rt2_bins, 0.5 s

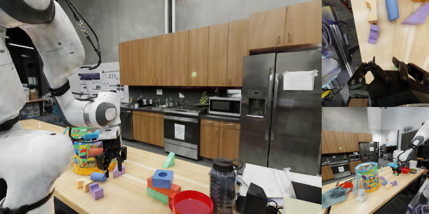R 345 65 113, -2 -2 -100, 99 -15 -1, 65. Camera -173 -478 490, 86 50 -14, 50 -87 -3

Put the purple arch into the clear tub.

0 114 161 121 127 128 109 66
